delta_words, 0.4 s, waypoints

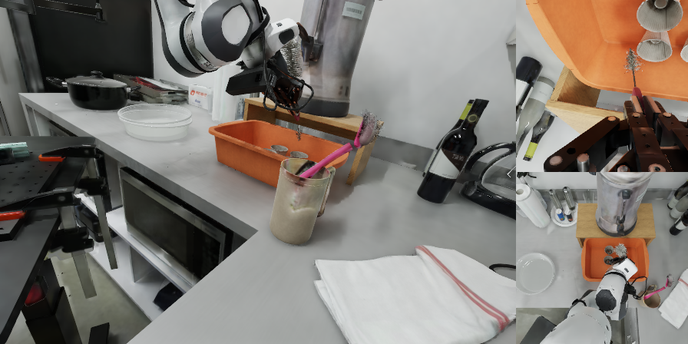R 113 96 630, 63 69 35, -66 24 71, 9. Camera 299, 6 42 91, 99 -14 0

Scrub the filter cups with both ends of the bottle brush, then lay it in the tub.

R left 43 down 3 away 23 tipnear 17 ccw 13 tipright 2 close 9
